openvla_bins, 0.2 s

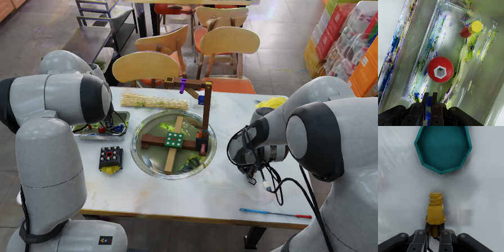R 255 204 1038, 2 71 70, 98 -16 14, 15. L -367 8 1177, 0 64 77, -29 -74 61, 9. Camera 952, 0 -63 -78

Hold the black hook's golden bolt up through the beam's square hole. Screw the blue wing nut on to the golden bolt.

128 120 118 128 128 128 2 128 119 117 128 128 128 0
